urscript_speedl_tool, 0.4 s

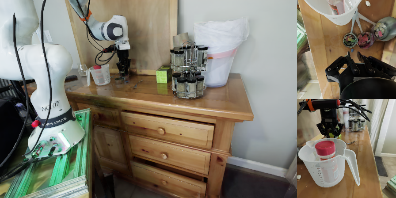R -189 286 963, -6 100 2, 41 0 91, 34. Camera 350, -5 46 89, 100 10 0

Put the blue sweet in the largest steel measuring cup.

speedl(in_tool([-0.002, 0.001, 0.046, 0.00, 0.00, 0.00]), a=5)
rq_move(158)
